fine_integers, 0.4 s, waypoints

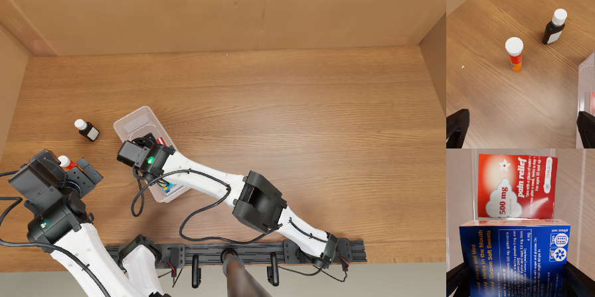R 269 216 79, 30 15 -94, 54 -84 4, 74. L 192 411 233, 48 41 -78, 65 -76 0, 95. Camera 23 29 900, 34 -1 -94, -3 -100 -1
26865,21647,7868,-29162,-8591,-5134,7363,19234,41121,23281,-25938,-9539,-9247,9455

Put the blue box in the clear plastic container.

26893,21820,8544,-28718,-8471,-5573,7092,19242,41126,23272,-25944,-9541,-9239,9468
